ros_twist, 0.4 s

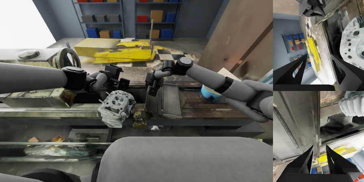R 490 -24 109, 22 20 -95, 20 95 25, 37. L 467 151 206, 71 -41 -57, -50 29 -82, 70. Base. Camera 64 59 518, 70 0 -72, 0 -100 0

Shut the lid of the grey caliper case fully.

right_twist: {linear: {x: 0.020, y: 0.001, z: -0.021}, angular: {x: -0.02, y: -0.03, z: -0.03}}
right_gripper: {position: 0.030}
left_twist: {linear: {x: 0.000, y: 0.000, z: 0.000}, angular: {x: 0.00, y: 0.00, z: 0.00}}
left_gripper: {position: 0.070}
cmd_vel: {linear: {x: 0.000, y: 0.000}, angular: {z: 0.000}}
